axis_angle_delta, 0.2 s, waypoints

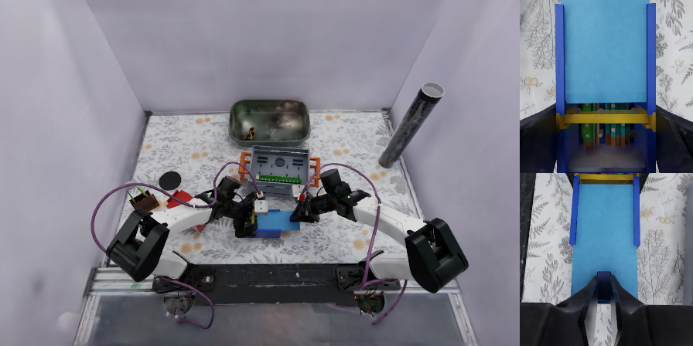R 186 -66 89, -2 86 -51, 100 1 -3, 14. L 185 67 46, -1 -76 -65, -100 0 2, 82. Camera -196 38 975, 54 1 -84, 0 -100 -1

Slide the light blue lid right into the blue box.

right position: 0.3 1.1 -0.2; rotation: 0.24 -0.97 0.05 1.3; gripper: 0.0
left position: 0.0 0.0 0.0; gripper: 6.0
